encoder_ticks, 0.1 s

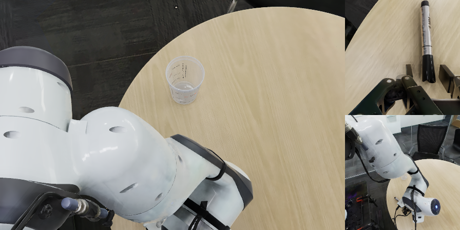R joints -4 49 -12 -113 42 127 12, 449 -45 23, -29 49 -82, 88 47 -3, 44. Camera 413 -234 1114, 9 36 -93, 97 -23 0
2007,2601,1917,761,2523,3491,2188,44

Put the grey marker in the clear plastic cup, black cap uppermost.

1999,2610,1927,765,2534,3502,2168,43
